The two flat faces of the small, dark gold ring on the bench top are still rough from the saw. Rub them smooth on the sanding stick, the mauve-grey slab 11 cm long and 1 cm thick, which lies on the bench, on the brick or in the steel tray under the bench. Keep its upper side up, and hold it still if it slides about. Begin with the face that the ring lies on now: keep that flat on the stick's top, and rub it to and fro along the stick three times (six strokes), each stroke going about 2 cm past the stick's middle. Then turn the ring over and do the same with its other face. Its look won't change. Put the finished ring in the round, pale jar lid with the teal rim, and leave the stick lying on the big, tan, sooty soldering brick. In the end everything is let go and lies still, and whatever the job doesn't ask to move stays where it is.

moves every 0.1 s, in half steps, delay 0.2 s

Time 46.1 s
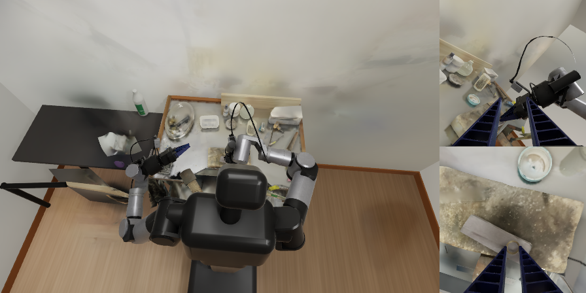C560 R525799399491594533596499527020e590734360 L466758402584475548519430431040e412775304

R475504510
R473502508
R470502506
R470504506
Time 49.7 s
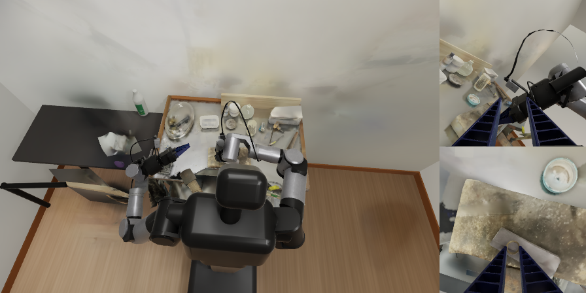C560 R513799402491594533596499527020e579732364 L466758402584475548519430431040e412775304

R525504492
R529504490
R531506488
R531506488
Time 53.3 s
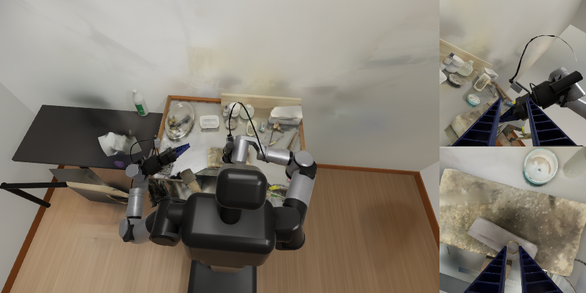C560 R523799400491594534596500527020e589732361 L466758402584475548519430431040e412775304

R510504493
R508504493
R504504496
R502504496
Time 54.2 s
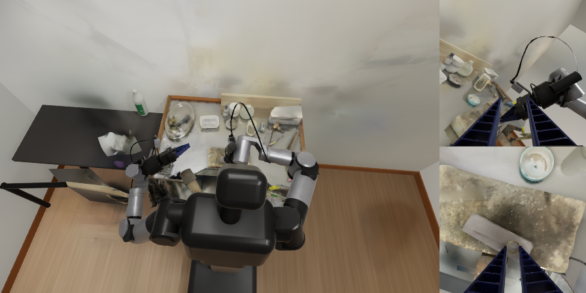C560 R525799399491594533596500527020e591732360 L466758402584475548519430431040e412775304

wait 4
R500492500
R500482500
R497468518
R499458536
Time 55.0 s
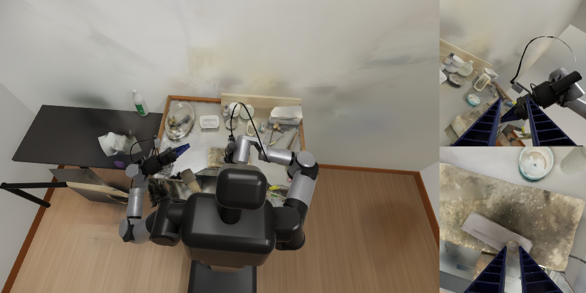C560 R525799398492594532596499527020e590731361 L466758402584475548519430431040e412775304

R498466554
R497480564
R497490570502500502490
R497494570
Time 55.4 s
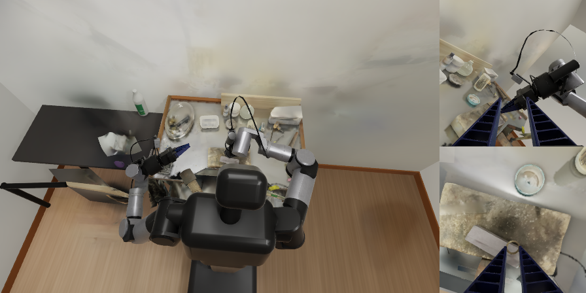C560 R525793406492594532596499528020e588728362 L466758402584475548519430431040e412775304

R497498568
R497502568
R499508568
R501512564
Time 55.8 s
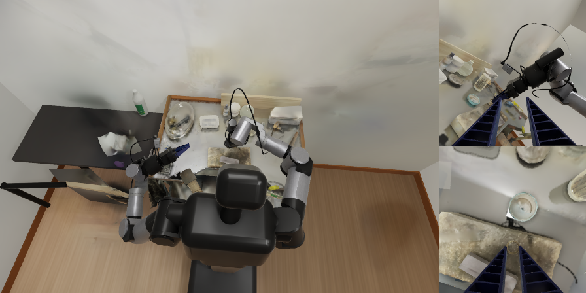C560 R525792420491594533596499529020e582727364 L466758402584475548519430431040e412775304

R501508540
R500510530
R496516530
R498514526
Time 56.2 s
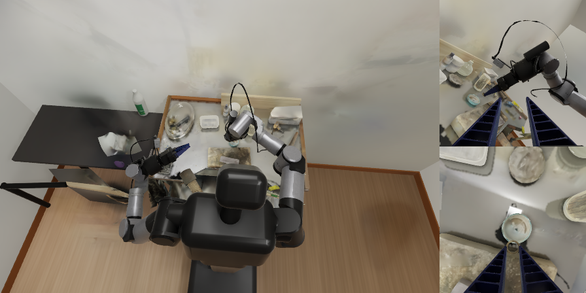C560 R525795431491594533596499528020e574728365 L466758402584475548519430431040e412775304

R499514518502500502490
R499514514
R501514510
R498506506
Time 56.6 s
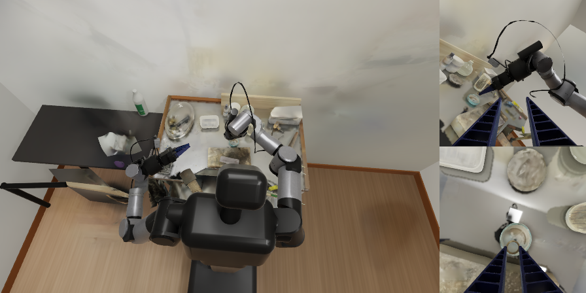C560 R525798435491594533596500528020e571729365 L466758402584475548519430431040e412775304

R498508504
R498510504
R500510504
R498508504
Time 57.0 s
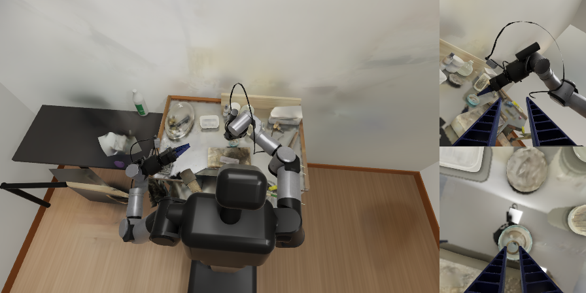C560 R525800435490594533596500528020e570730365 L466758402584475548519430431040e412775304

R498510504
R498506502
hold
R498498504
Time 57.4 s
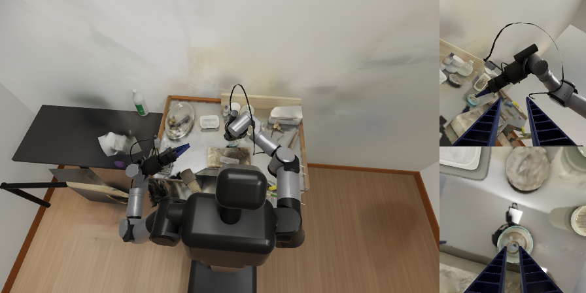C560 R525803436490594533596500528020e569731365 L466758402584475548519430431040e412775304

R498498504
R498498504
hold
hold
hold
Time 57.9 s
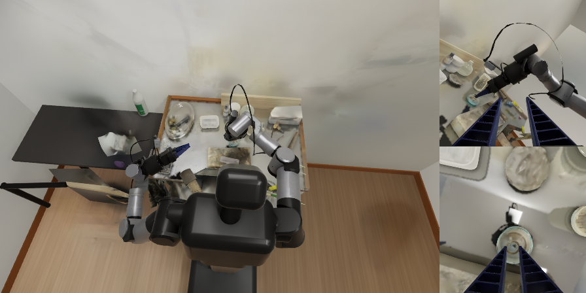C560 R525803436490594533596500528020e569731365 L466758402584475548519430431040e412775304

R502508498
R504514498
R506514498
R504512498
R502514498
R502512498
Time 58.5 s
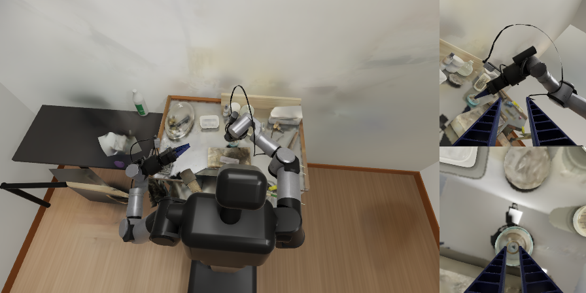C560 R525805436490594533596500528020e570732365 L466758402584475548519430431040e412775304

R502510500
R500510500
R500506500500500500514
R502504500500500500509
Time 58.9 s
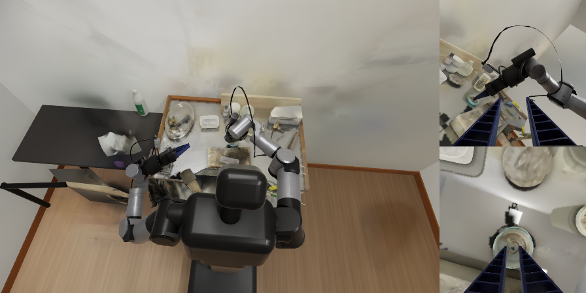C560 R525807436490594534596500528020e570733365 L466758402584475548519430431040e412775304

hold
hold
hold
hold
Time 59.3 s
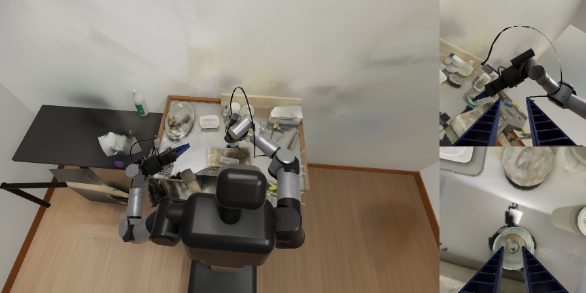C560 R525808436490594534596500528028e570733365 L466758402584475548519430431040e412775304

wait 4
R500486498
R500472498
R499454492500500500532
R501442488500500500532
R503440482500500502519
R502444476
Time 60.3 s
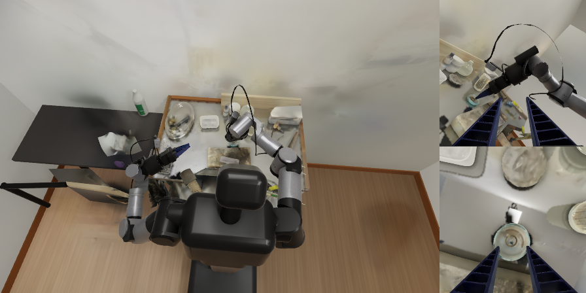C560 R526802434491594533596499528049e573731365 L466758402584475548519430431040e412775304

R504446470
R503448466
R502460474
R501470480
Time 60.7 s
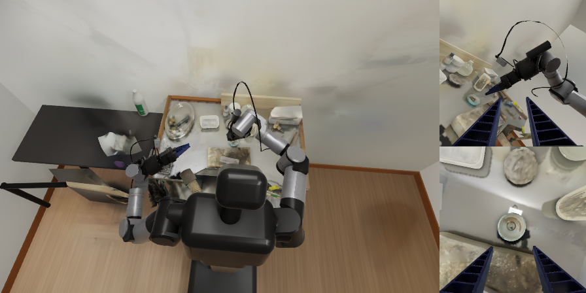C560 R528792430490594533596500527060e578726365 L466758402584475548519430431040e412775304

R499484488
R498494496
hold
hold
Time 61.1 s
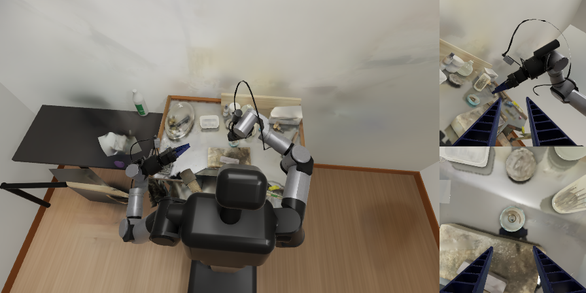C560 R529786426490594534596500528060e582724364 L466758402584475548519430431040e412775304

hold
hold
hold
hold
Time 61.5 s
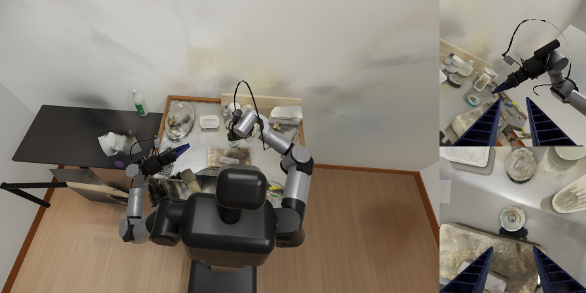C560 R529786426490594534596500528060e582724364 L466758402584475548519430431040e412775304

hold
hold
hold
hold
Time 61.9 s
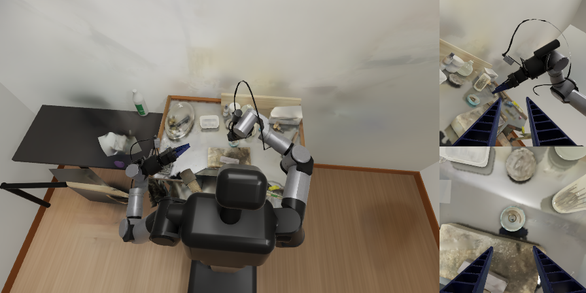C560 R528786426490594534596500528060e582724364 L466758402584475548519430431040e412775304

hold
hold
hold
hold
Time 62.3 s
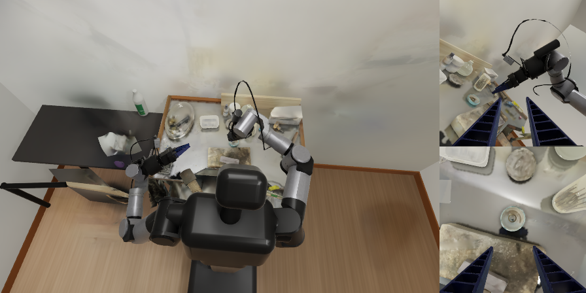C560 R528786426490594534596500528060e582724364 L466758402584475548519430431040e412775304

done
